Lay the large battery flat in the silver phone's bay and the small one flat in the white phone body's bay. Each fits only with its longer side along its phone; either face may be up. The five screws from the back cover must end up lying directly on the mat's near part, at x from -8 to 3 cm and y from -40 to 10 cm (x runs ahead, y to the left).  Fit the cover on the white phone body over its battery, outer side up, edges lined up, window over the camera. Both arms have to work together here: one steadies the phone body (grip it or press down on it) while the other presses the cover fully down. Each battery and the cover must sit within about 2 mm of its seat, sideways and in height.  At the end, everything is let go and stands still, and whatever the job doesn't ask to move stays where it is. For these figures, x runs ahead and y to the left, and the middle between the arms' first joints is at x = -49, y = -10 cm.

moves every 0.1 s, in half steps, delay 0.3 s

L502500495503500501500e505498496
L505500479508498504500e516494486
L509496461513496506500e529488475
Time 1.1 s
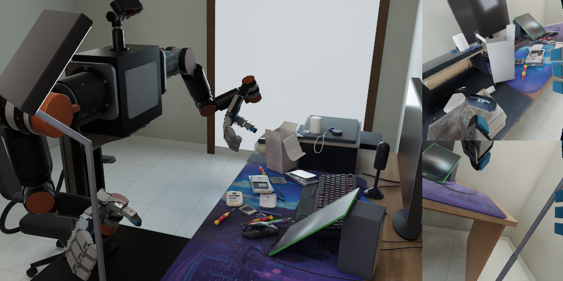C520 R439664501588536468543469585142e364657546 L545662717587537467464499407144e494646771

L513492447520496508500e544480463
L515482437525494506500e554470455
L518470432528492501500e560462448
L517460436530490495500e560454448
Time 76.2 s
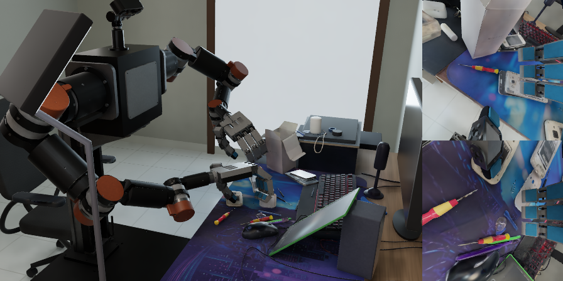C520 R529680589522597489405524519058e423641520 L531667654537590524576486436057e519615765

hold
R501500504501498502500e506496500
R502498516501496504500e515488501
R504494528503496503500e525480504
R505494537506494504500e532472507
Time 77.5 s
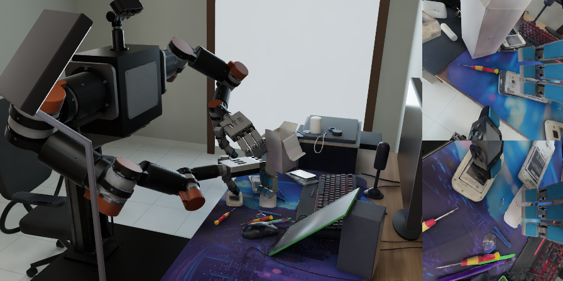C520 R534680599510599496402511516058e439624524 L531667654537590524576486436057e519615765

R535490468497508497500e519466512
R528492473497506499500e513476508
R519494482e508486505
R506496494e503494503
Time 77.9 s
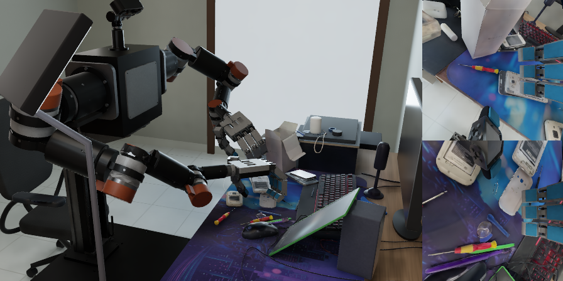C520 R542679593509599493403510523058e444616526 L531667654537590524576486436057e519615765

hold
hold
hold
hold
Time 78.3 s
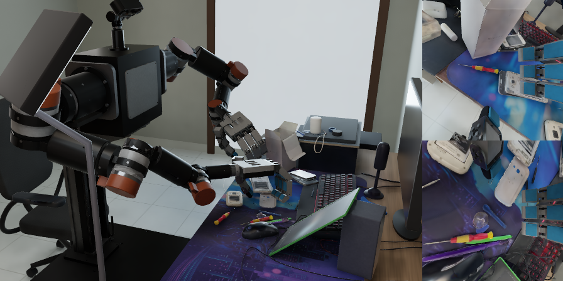C520 R544678591509599493403510524058e446614527 L531667654537590524576486436057e519615765

R506504500497502499508
R511508502497502499508
R510510505
R510508503e488524515
R507506502e485528512
R505506502
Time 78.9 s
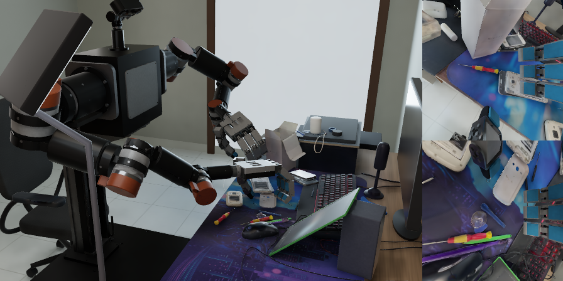C520 R546679591509599492404511525065e445615530 L531667654537590524576486436057e519615765

R505506502
R505506502
R505506502
R505506502e491514516
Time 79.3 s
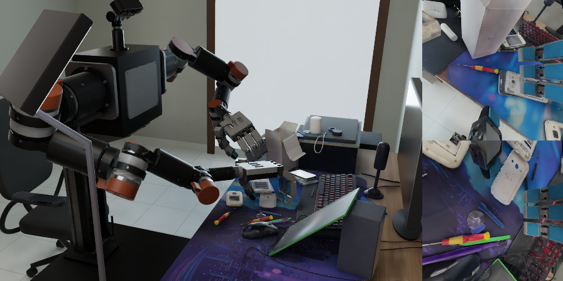C520 R547681591509599492404511525065e444618533 L531667654537590524576486436057e519615765

R505504502e490514514
R505504502
R503502501
R503504501
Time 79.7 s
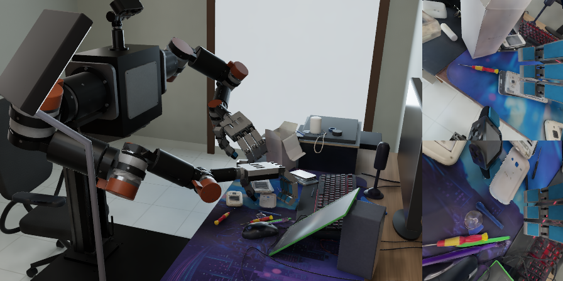C520 R549682591509599492404511525065e443620536 L531667654537590524576486436057e519615765

R503504501
R501504502499502498495
R501504502500502500495
R501504502
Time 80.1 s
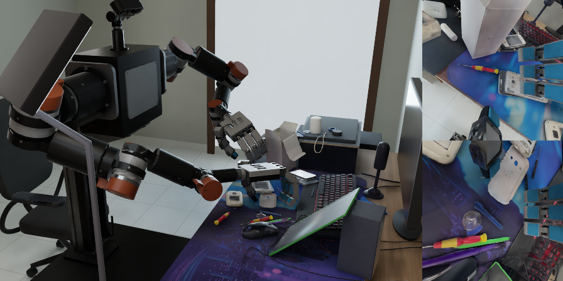C520 R549682591509599492404511525065e442620538 L531667654537590524576486436057e519615765

R503504501
R503504501
hold
R500504500
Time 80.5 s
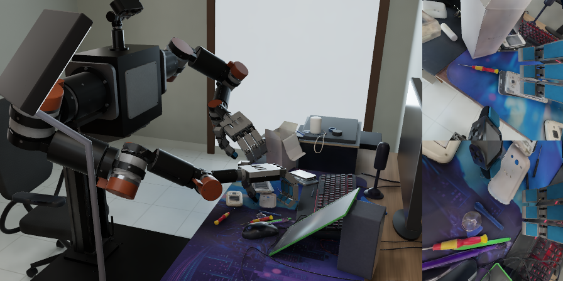C520 R550683591509599492404511526060e442621540 L531667654537590524576486436057e519615765

R500506500
hold
hold
hold
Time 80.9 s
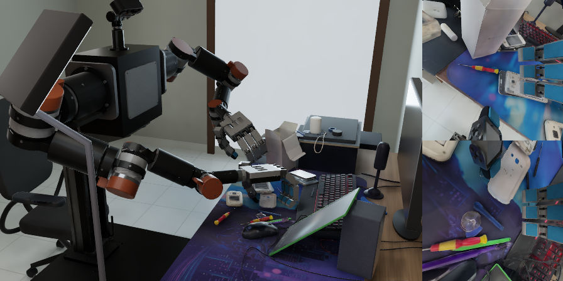C520 R550684591509599492404511526060e442621541 L531667654537590524576486436057e519615765

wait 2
R496500501
R496500501
R498500501
R498502501
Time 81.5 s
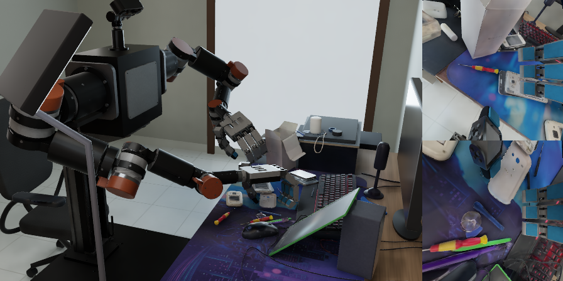C520 R550684592509599491404511525060e442622541 L531667654537590524576486436057e519615765

R500504500
R502504499
R500504500
R500506500
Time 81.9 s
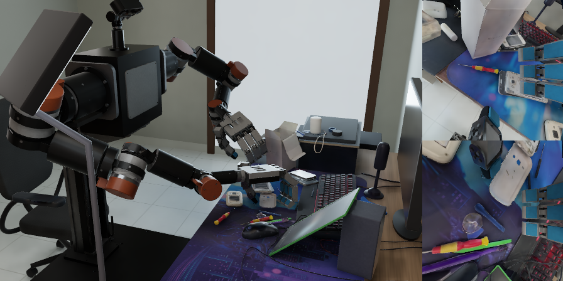C520 R550685592509599492404511526060e441622541 L531667654537590524576486436057e519615765

R500504500
R500504500
hold
R500504500
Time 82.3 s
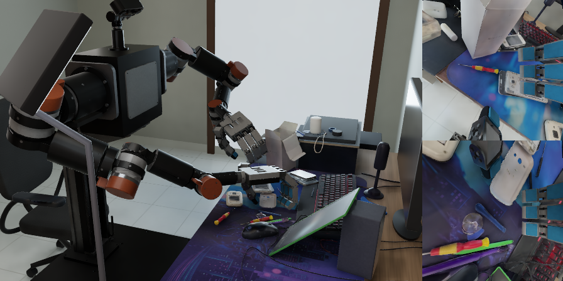C520 R550685592509599492404511525060e441623543 L531667654537590524576486436057e519615765

hold
hold
hold
hold
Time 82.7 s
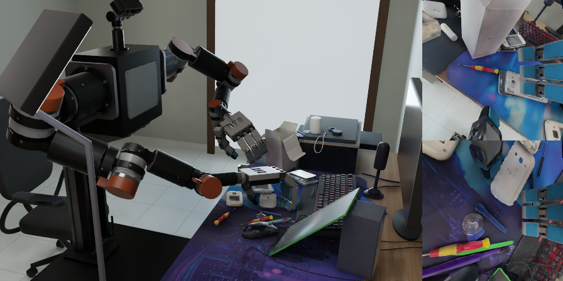C520 R550686592509599492404511525060e441623543 L531667654537590524576486436057e519615765

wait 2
R500500500501500502488
R500500500501500502488
R502498499501500502500
hold
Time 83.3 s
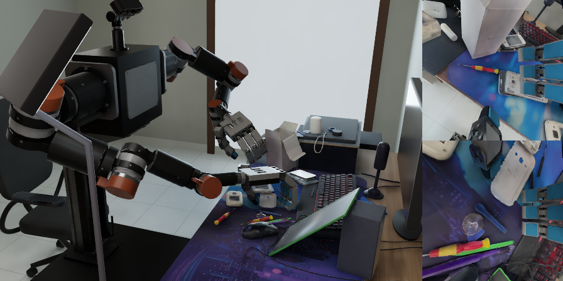C520 R550686592508599492404510526052e441623543 L531667654537590524576486436057e519615765

hold
hold
R499500498
R498500494
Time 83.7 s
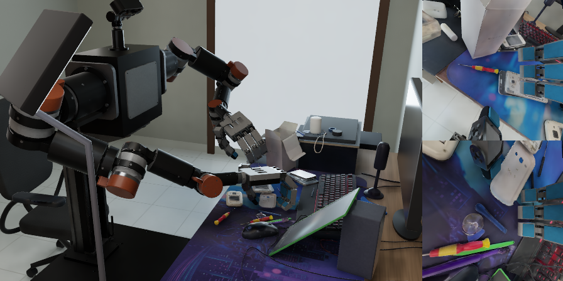C520 R550686592508599492404510525050e441623543 L531667654537590524576486436057e519615765

R497500491
R496500489
R499498492
R499498492
R497500492
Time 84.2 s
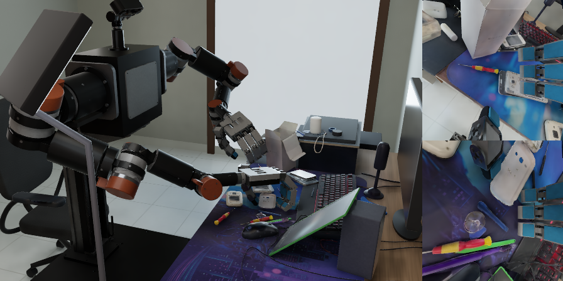C520 R549686590508599492404509525050e441622540 L531667654537590524576486436057e519615765

R497500492
R497498492
R499494492
R499492492
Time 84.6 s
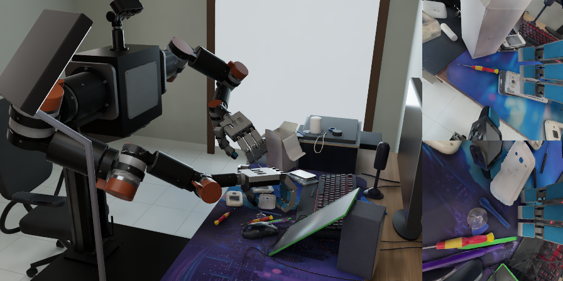C520 R549686589508599492404509525050e442622537 L531667654537590524576486436057e519615765

R496486495
R493482498
R497488499e495506485
Re493508498
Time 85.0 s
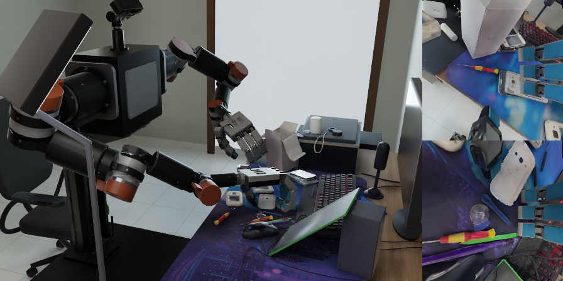C520 R548684587508599492404510525050e442621534 L531667654537590524576486436057e519615765

hold
hold
hold
R488496496499504503500
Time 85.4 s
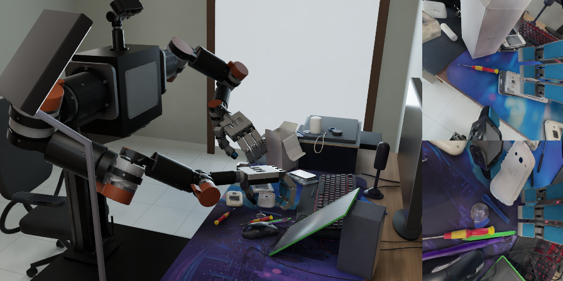C520 R548683587508599492404509526050e441622530 L531667654537590524576486436057e519615765

R478494491499508503500
R476492492504510501500
R474494492502510499500
R474494492503510501500
R474494492503510501500
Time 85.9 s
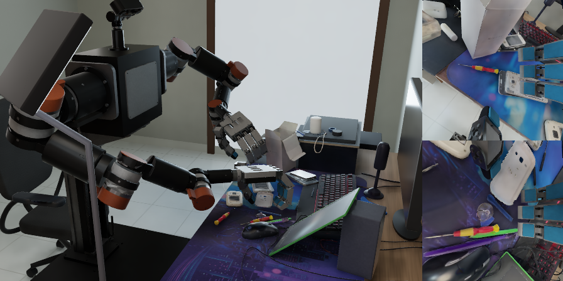C520 R544682585507599490405510530050e439625527 L531667654537590524576486436057e519615765

R476494492502508499500
R483496495
R485498493500508500500e480524499
R479496489500512500500e475528501
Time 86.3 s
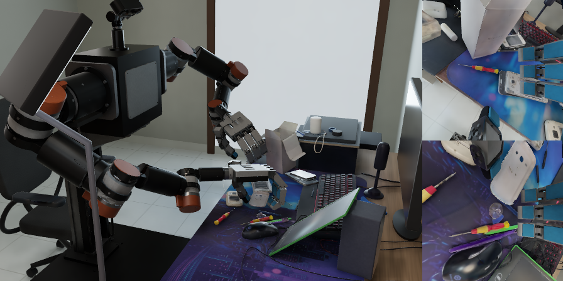C520 R539680583507599490408510537049e434630523 L531667654537590524576486436057e519615765

R474496492504510501500
R475496490503510501500
R475498490501512502500
R475496490500512500500
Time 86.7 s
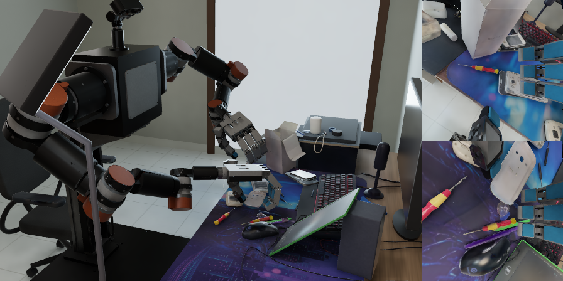C520 R534679581506599490410510543049e430635522 L531667654537590524576486436057e519615765

R483498495
R485500493502506499500
R478500487500512500500
R474500488500512500500
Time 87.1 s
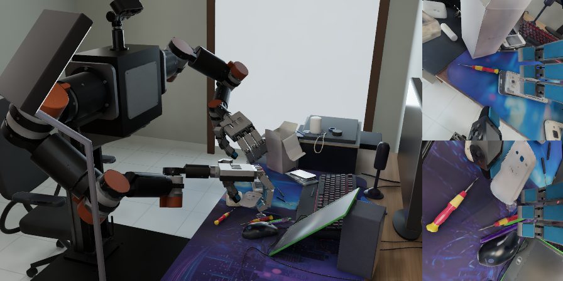C520 R530679579505599489414510549049e427638522 L531667654537590524576486436057e519615765

R476498492502512499500
R476500487501512502500
R482500492501508502500e497502499
R482500492502510499500e497502499
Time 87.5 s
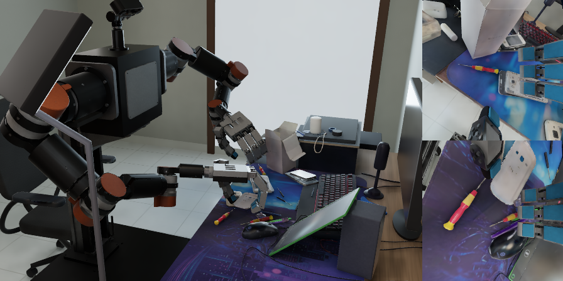C520 R525678576505599489419510558049e424640522 L531667654537590524576486436057e519615765

R479498489499512498500
R476500487500512500500
R477500489501512502500
R477500489500512500500
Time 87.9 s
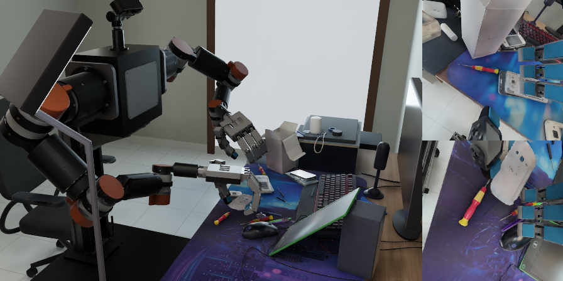C520 R520678574504599489424510564049e422642523 L531667654537590524576486436057e519615765

R482500492500508500500
R481500490500508500500
R480498486502510499500
R480500486500512500500
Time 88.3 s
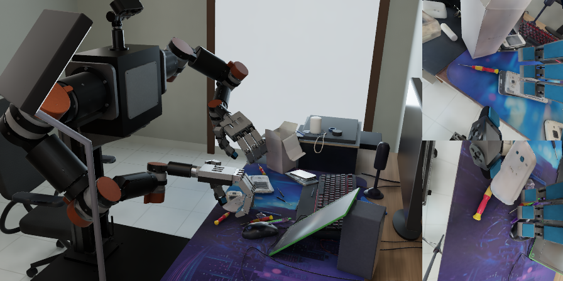C520 R516678571502599488429510570049e419644525 L531667654537590524576486436057e519615765

R479500484500512500500
R477500485502512499500
R483500487500510500500
R484500486501508502500e503498497
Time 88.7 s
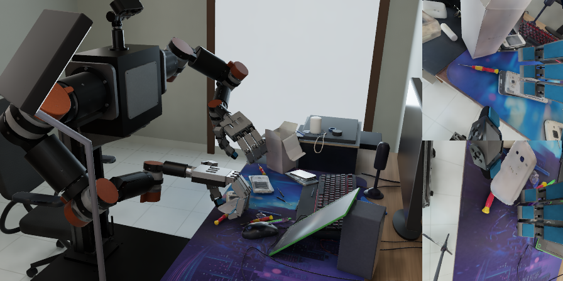C520 R511678568502599488436510576049e417646526 L531667654537590524576486436057e519615765

R482500481500510500500e502498495
R484500478499510498500
R484502480500510500500
R484500478501512502500
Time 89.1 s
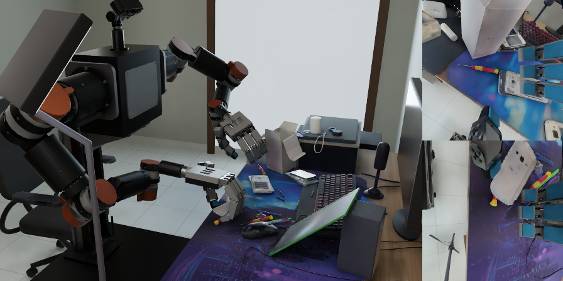C520 R507678564501599488442510581049e416647527 L531667654537590524576486436057e519615765

R482500479500512500500
R489500487500506500500
R491500486500506500500
R489502476500508500500
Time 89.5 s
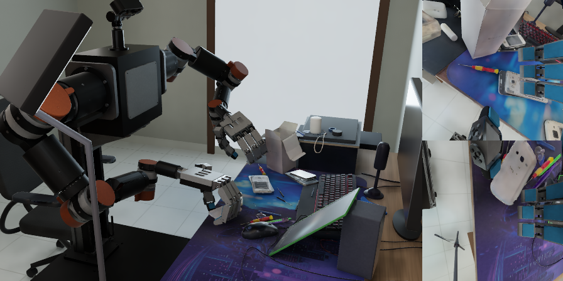C520 R503678559500599488450510586049e414648527 L531667654537590524576486436057e519615765

R489502474500508500500
R489502474500510500500
R489502476500510500500
R489500476500510500500e503498490
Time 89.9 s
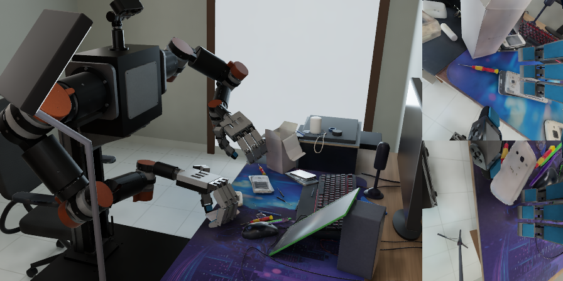C520 R501679555499599488454510588049e413648527 L531667654537590524576486436057e519615765

R487502475500508500500e502498489
R494500483
R494500483500506500500
R490500478500510500500
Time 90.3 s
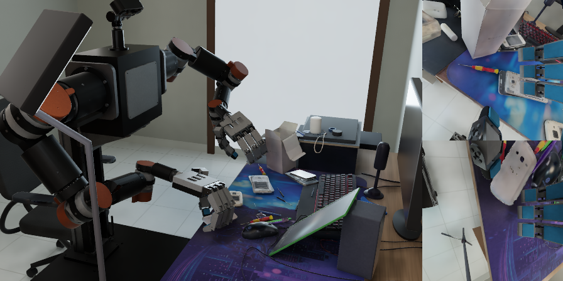C520 R499679550498599488461510591049e413649526 L531667654537590524576486436057e519615765

R489502476500510500500
R489502474500508500500
R489502474500508500500
R489502474500510500500
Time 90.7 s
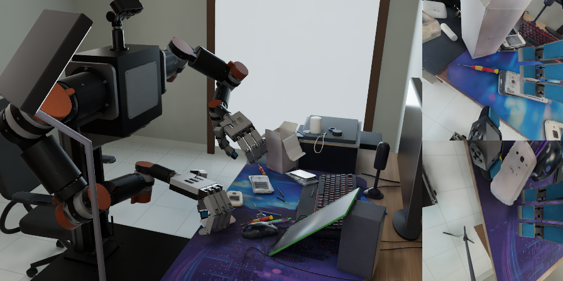C520 R497679546497599489466510594049e412649525 L531667654537590524576486436057e519615765

R489500476500508500500
R495500485
R494506483500506500500
R492510479500510500500
